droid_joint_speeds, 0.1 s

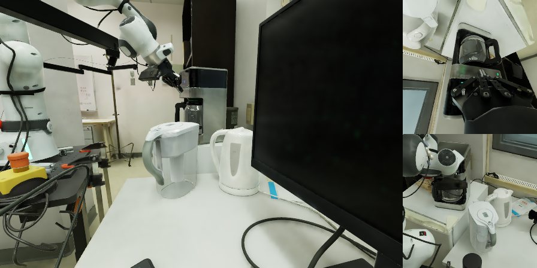R joints 32 -7 -22 -142 80 171 -92, 575 54 263, 63 30 -71, -43 90 0, 0. Camera 364 -817 221, 34 92 -19, 94 -34 0

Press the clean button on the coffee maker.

[0.00, -0.09, 0.01, -0.09, -0.02, 0.03, 0.01, 1.00]
